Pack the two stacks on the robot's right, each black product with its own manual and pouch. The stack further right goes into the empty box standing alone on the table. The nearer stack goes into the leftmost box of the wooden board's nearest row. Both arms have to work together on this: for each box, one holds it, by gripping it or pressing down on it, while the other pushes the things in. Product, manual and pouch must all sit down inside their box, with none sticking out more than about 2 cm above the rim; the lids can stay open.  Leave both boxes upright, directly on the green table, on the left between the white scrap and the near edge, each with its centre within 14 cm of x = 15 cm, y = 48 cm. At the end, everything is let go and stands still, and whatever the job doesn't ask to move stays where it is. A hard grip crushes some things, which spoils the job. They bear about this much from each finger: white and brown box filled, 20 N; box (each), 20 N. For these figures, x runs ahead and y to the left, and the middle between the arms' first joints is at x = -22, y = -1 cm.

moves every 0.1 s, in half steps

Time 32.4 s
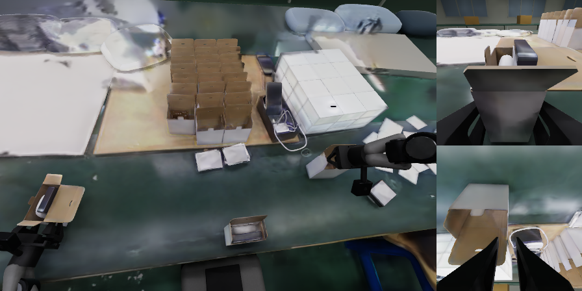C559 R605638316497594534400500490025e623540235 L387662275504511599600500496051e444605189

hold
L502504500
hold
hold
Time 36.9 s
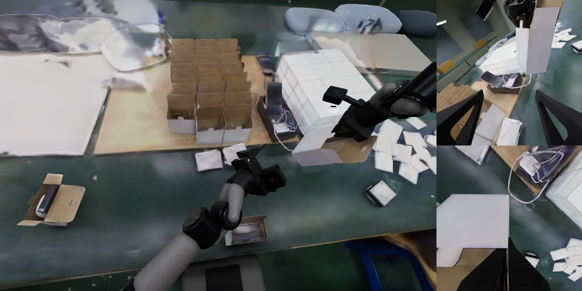C559 R592610322492599512568497573002e619540242 L548613304574510566555547431076e455610205

R489486494502544512500 L608466514505512503500
R491492495501530508500 L569478512505508503500
R495500493499518504500 L544482509504506501500
R501508492496508501500e494492501 L517494505
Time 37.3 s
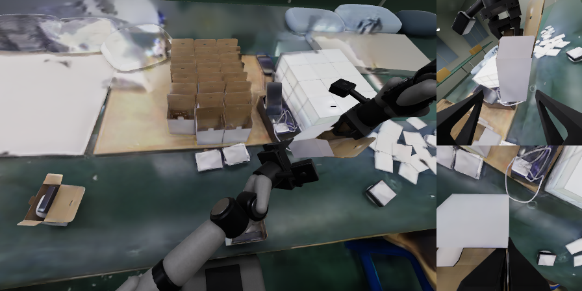C559 R590608321490598514581500559002e620545243 L561609306578510562551550429076e463612213

R499504496e492484499 L504502501
R499494506
R491486510
R493492505
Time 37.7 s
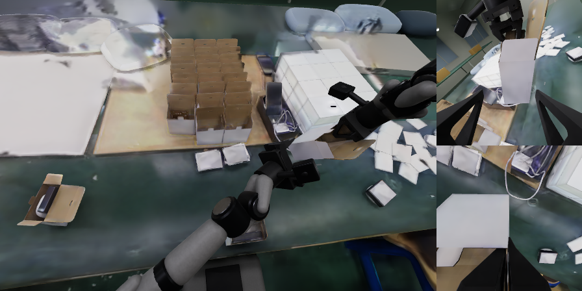C559 R591609321491599513581499558002e619543243 L562609306578510562550550429076e464612213

R496496503
R496496503
R498496502
R498498500
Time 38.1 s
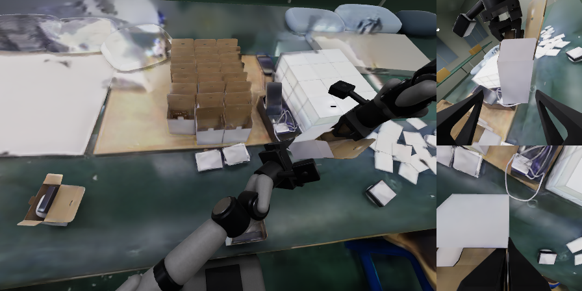C559 R590608321491599514581499558002e619543243 L562609306578510562550550429076e464612213

hold
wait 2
L510502500498500498500
L521504503495500495500
L537506514495500495500
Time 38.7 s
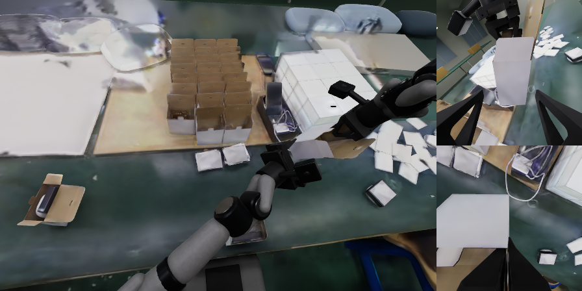C559 R590608321491599514581499558002e619543243 L563610306578510562550548428076e465613214

L548506522497500494500
L552504530
L551496536
L540492530
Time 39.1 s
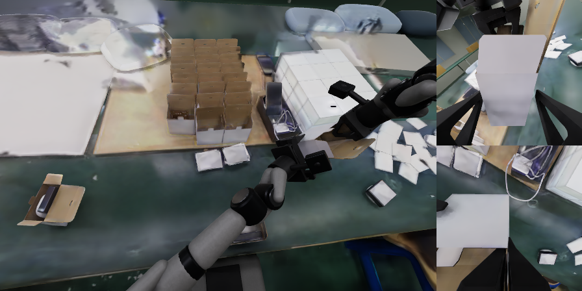C559 R590608321491599514581500558002e619543243 L573613313578510562552546428076e475615220

L532490519
L516494509502500498472
L507494503502500498472
L502496500502500498485
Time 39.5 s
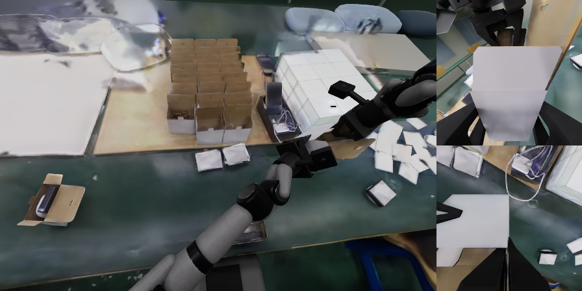C559 R590608321491599514581500558002e619543243 L576612315578510562552546428051e478615222

L502496500
L502496500
L502496500
L502496500
L502496500
L502494500
L502494500
hold
R500502500500500500514
R500502500500500500514
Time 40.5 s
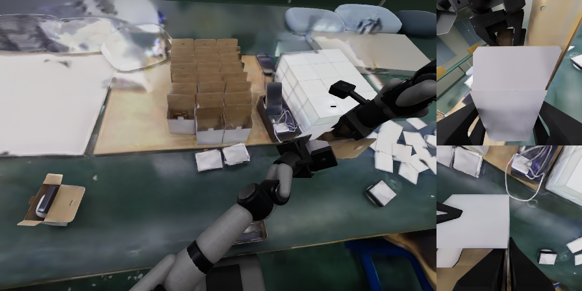C559 R590608321491599514581499558010e619543243 L576612315578509562552546428051e478615222

R500488498500500500509
R501474496e492468491
R507438491e491446481
R513406494
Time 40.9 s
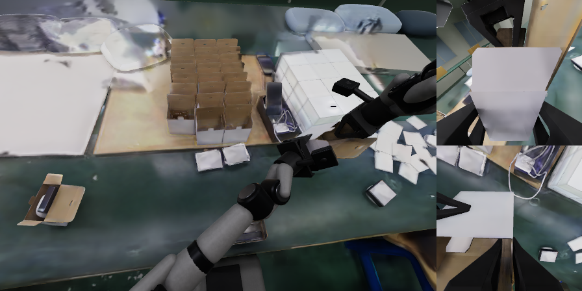C559 R589602319489599512581502559015e618537241 L576612315578508562553546428051e478615222

R550412494503488491540 L498504500
R593442488501476482540 L500504500
R629488486498466476540 L498504500
R638508488498460476540
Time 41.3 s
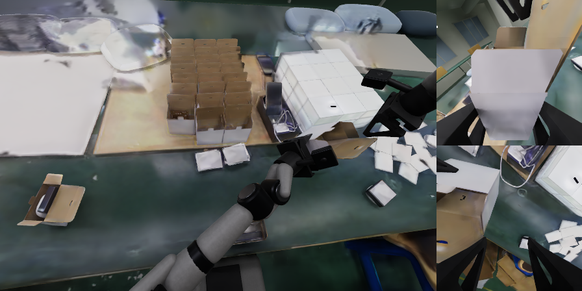C559 R607594317498599510566494575069e620528232 L576611315578508562553546428051e478615222

R637528483495456472529
R636542479497454470512
R620566467495452468500 L496508501505504505500
R608582457495450468500 L494512501512506508500
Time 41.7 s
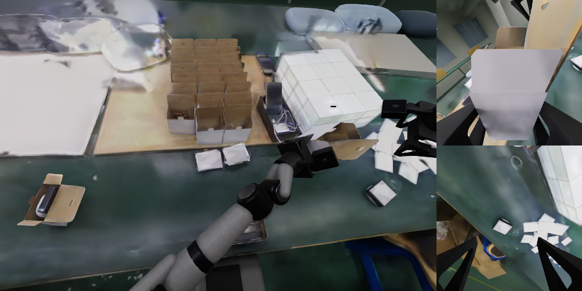C559 R631604313515598510533486593088e627528223 L577612315579508561551548428051e478615222

R589604450493448469500 L485530507527512516500
R576610448495448468500 L477542510540518521500
R564612448495448468500 L468556512549520528500
R556614446495448470500 L464556514556522529500
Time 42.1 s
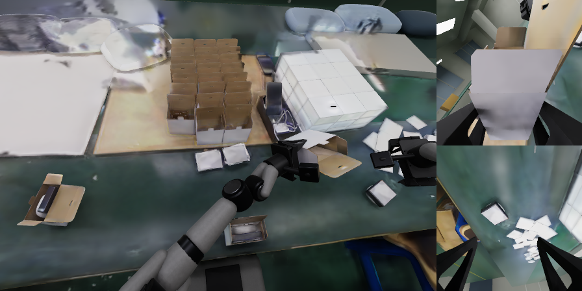C559 R645626303532594515491487599088e631533219 L573621315586504550531575441051e476612225

R552614446495448472500 L468548516551522528500
R550616447495448472500 L472538517546518522500
R544604452496454474500 L488512510535514512500
R541592456494460477500 L495500509521508506500
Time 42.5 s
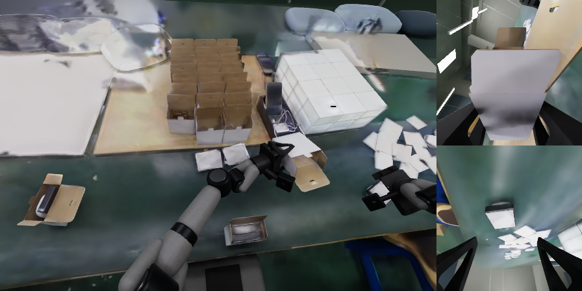C559 R655648292542588524457496590088e632539220 L568630317591505541512592462051e478608230

R524562476497470484500 L499496506511504502500
R514538487500482490500 L499492504
R508514499501490494500 L501490504
R509502503 L501492504
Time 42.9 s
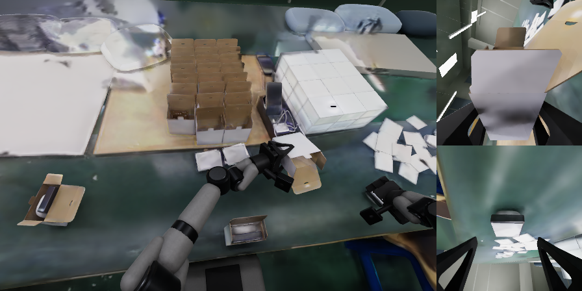C559 R657656289544586527447501585088e632542222 L568631317591505540510593464051e478607231

R505498503 L501490504
R505498503 L499492504
R505498503 L499494504
R505498503 L500496502
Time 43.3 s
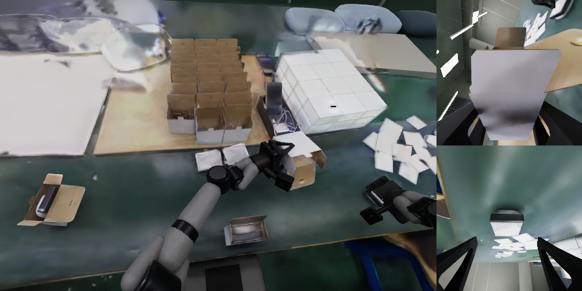C559 R657655290544585528446501584088e632542222 L568630317591504540511593465051e479607231

R504500501 L500498500
hold
hold
hold
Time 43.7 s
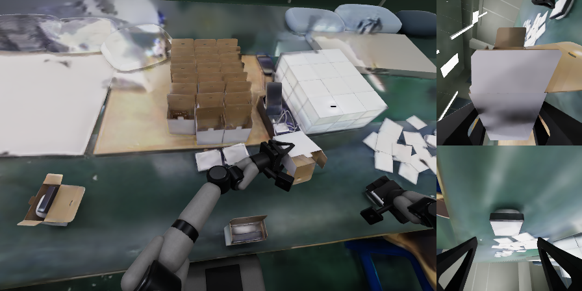C559 R657655290544585528446500584088e632543222 L568630317591504540511593465051e479607231

hold
hold
hold
R505508503
R509518505
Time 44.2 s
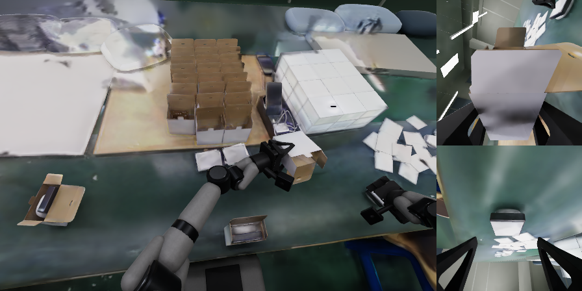C559 R659656290545585528446501584088e632544223 L568630317591504540511593465051e479607231

R516536509500502502500
R517548515
R518558513
R515564507
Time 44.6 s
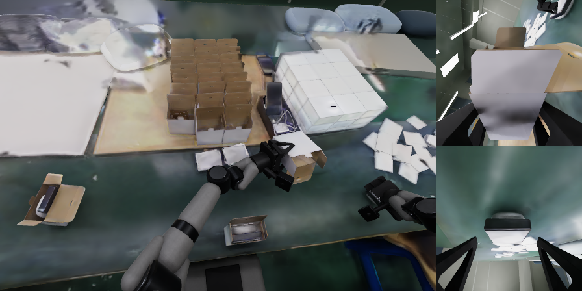C559 R664663293546584530446500584088e631550228 L568630317591504540511593465051e479607231

R509550505
R503536504
R496520503498502502471
R494508501498502502471
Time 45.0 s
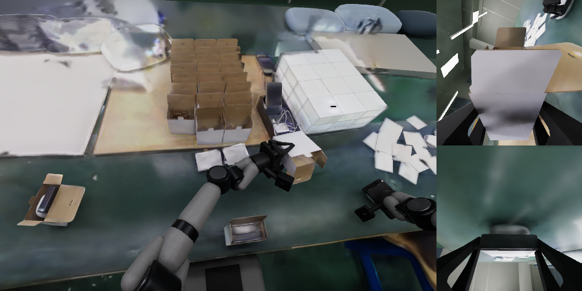C559 R666671294546584529446501584073e630557232 L568630317591504540511593465051e479607231

R492502501498502502484
R496500499500502502491
R494488501500502502491
R496474499498502502490
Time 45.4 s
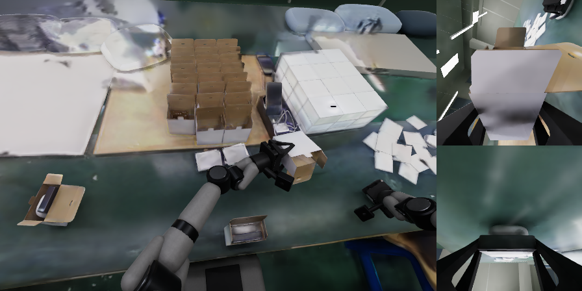C559 R665670295545585529446500584070e630555231 L568630317591504540511593465051e479607231

R490438500498498502490
R492406499500496500490
R464390492498480502490
R433388485494464503490
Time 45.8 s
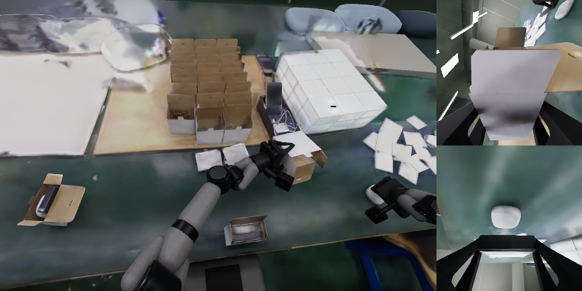C559 R659654292540586531437502578070e632542222 L568630317591504540511593465051e479607231

R408398475490454504490
R405404478490450504490
R399410479492450503490
R397416479492450501490e507466422
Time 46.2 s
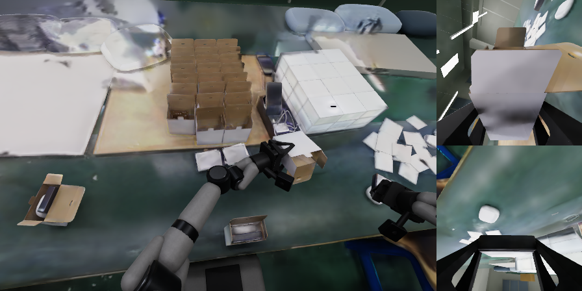C559 R637638285525590535413504550070e632530208 L568630317591504540511593465051e479607231

R389424481490448504490e507478436
R389432481490450504490
R384442483490450504490
R376448487490448504490
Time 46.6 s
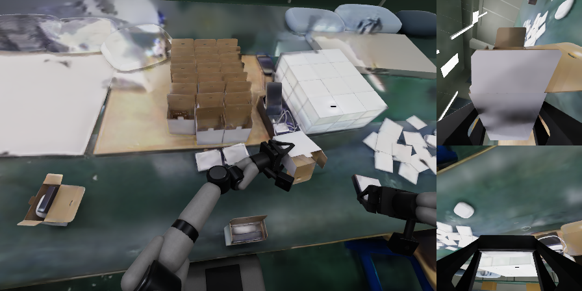C559 R615627280510594532401505516070e632526201 L568630317591504540511593465051e479607231

R369452494492446503490
R363454495492446503490
R379462494492452503490
R393468494492458503490
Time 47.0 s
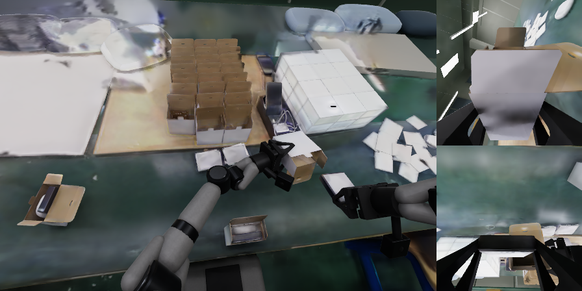C559 R590619278496596527402501482070e629523206 L568630317591504540511593465051e479607231

R428478494494472501490
R453484496496480501490
R479492496498490500490
R491494497
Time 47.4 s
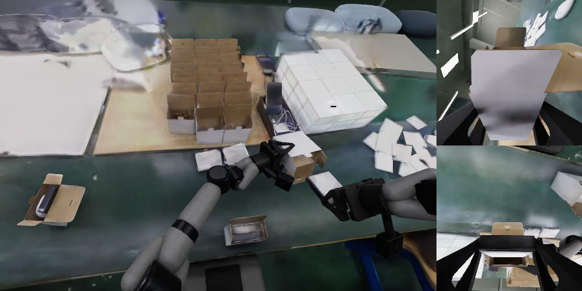C559 R582617278493597524404500471070e627522210 L568630317591504540511593465051e479607231

R496494501
R496494501
R496494501
R496494501
R496496501
hold
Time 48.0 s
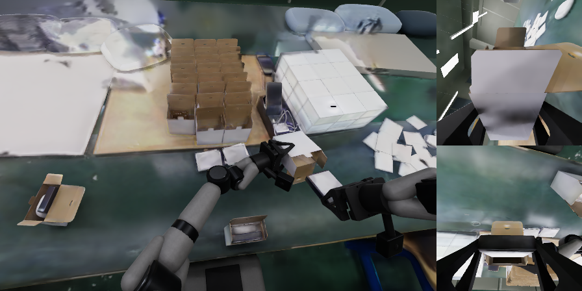C559 R582617278493597525404500470070e626521210 L568630317591504540511593465051e479607231

hold
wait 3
R500502510
R498504523496502501490
R494510546494504499490
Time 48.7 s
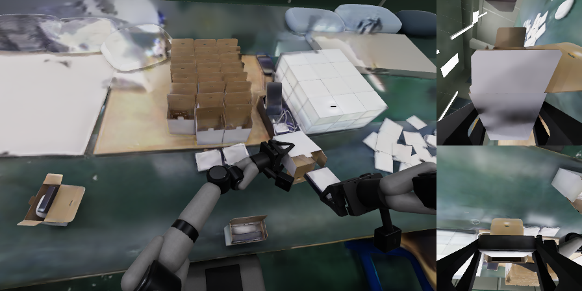C559 R581616282493597524405501470070e625522214 L568630317591504540511593465051e479607231

R492518558490504500490
R487524555492502499490
R486526549492502499490
R483526543492500501490
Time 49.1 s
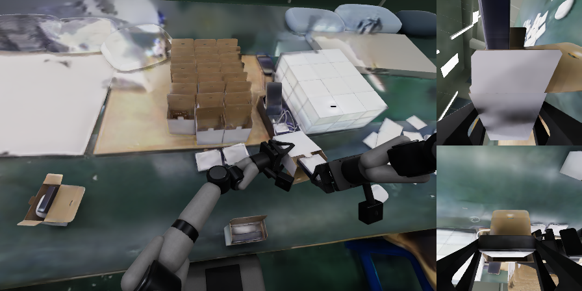C559 R579619292495598521404501471070e620524225 L568630317591504540511593465051e479607231

R482526548
R485530541496500501490
R490536536
R494536523494500499490
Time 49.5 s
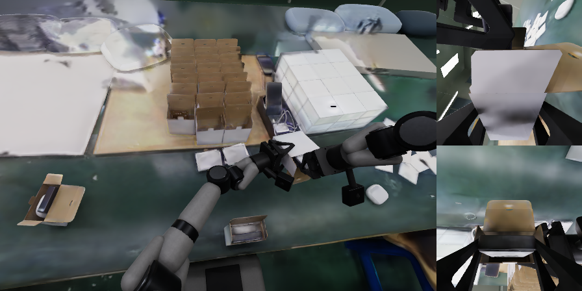C559 R576623302495598519404500472070e616528234 L568630317591504540511593465051e479607231

R496532513
R499520506496500501514
R502510502498500500510
R507498491500500500506
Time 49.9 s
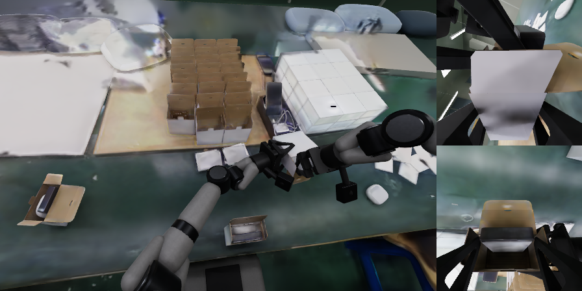C559 R575626303494598517404499471079e614530237 L568630317591504540511593465051e479607231

R510492478
R522472452
R531458430502502500500
R562464426508518499511
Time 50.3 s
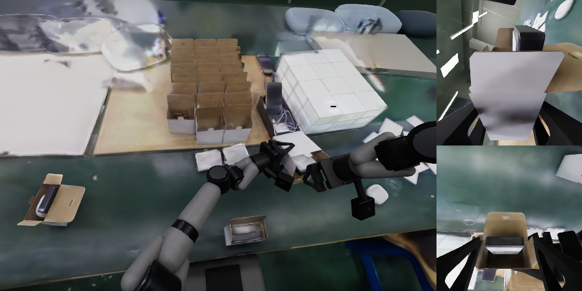C559 R578621291494598517404499470081e619526227 L568630317591504540511593465051e479607231

R588476436514532498511
R618520466515546495507
R624548499515554495500
R626566511515558493500
